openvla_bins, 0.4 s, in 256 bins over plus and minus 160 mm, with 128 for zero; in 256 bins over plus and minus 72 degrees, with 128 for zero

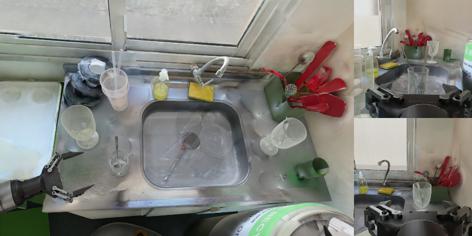R 424 270 619, -16 -76 63, 98 -4 21, 103. L -260 148 709, 86 -25 45, 42 85 -31, 103. Camera 863, 18 -42 -89

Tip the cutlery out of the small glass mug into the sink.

128 128 128 128 128 128 255 162 119 144 128 128 128 250
